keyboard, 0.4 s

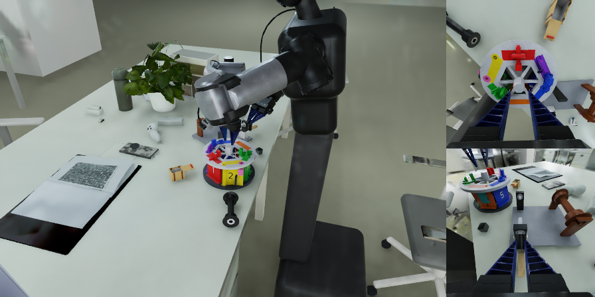R 124 754 1408, -63 49 -60, -69 -1 72, 18. L 20 676 1106, 0 100 0, -63 0 77, 41. Camera 834, 0 54 84, 100 0 0

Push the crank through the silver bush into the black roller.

R> d4 r1 w3 x15
